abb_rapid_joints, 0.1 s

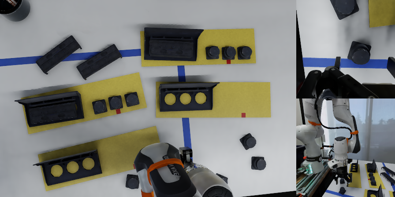R joints -3 16 5 -162 84 182 7, 273 -73 62, 0 1 -100, 100 -1 0, 80. Camera 458 72 966, 5 -7 -100, -11 -99 6
MoveAbsJ [-3.3,16.2,5.1,-162.3,84.2,181.7,7.5], vmax, fine, tool0;
g_MoveTo 79.6;

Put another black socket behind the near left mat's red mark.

MoveAbsJ [-1.4,25.6,1.8,-152.7,107.8,181.4,-17.5], vmax, fine, tool0;
g_MoveTo 79.7;
